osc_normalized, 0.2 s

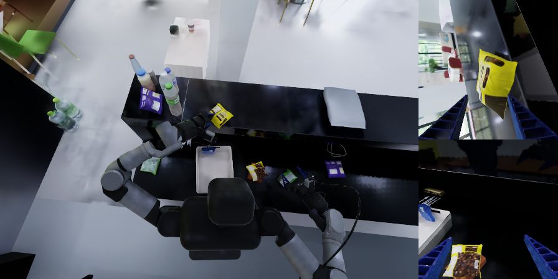R 237 -424 302, 90 35 -28, 35 -94 -3, 103. L 482 24 469, 53 -69 -49, -43 28 -86, 61. Camera 54 54 1281, 36 -2 -93, -1 -100 1

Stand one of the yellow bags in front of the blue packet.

[0.000, 0.000, 0.000, 0.000, 0.000, 0.000, -1.00, 0.074, 0.099, 0.076, 0.125, -0.121, 0.014, -0.18]
